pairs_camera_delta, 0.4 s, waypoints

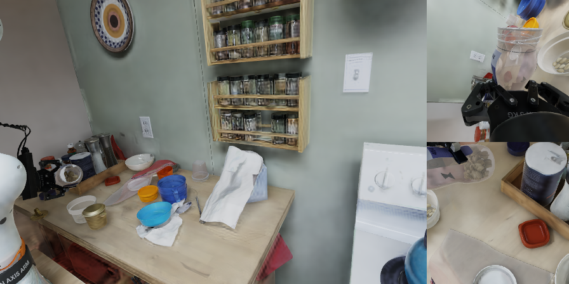R -535 131 934, 62 -4 78, 21 97 -12, 72. Camera 516, -10 -94 -34

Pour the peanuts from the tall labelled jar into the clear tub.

position x=+1 y=-3 z=-4 rotation rx=+2.2 ry=-0.2 rz=+0.2 grip=-22
